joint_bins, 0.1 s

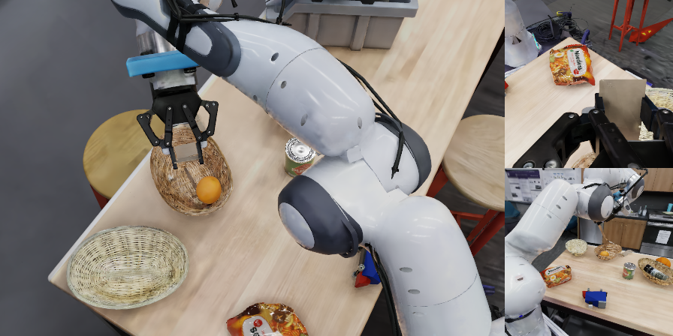R joints -11 44 6 -48 27 44 38, 539 42 265, -70 43 -56, 53 85 -1, 41. Camera 148 269 997, 36 -35 -87, -70 -72 0

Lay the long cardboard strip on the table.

125 121 127 119 129 131 128 2
